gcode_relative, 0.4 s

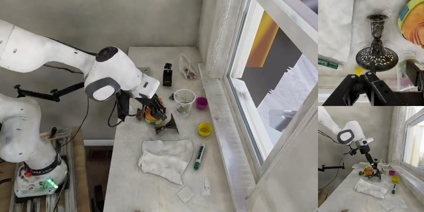R 502 -47 110, 50 -4 -86, 13 99 3, 52. Camera 300 -603 742, 22 67 -71, 95 -32 0

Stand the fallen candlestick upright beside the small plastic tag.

G91 G1 X23.9 Y-6.3 Z-43.6 A-0.7 B-3.2 C0.1 S52.2
